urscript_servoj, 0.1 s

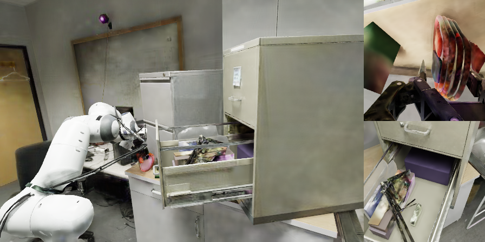R joints 28 43 1 -77 -20 134 53, 725 354 119, 34 -7 -94, 20 98 1, 56. Camera -170 -598 659, 80 55 -23, 56 -83 -5
servoj([0.4896, 0.7482, 0.0182, -1.3403, -0.3471, 2.3366, 0.9186])
rq_move(93)

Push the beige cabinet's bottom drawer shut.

servoj([0.4975, 0.6621, 0.0241, -1.3967, -0.3519, 2.3035, 0.9242])
rq_move(91)
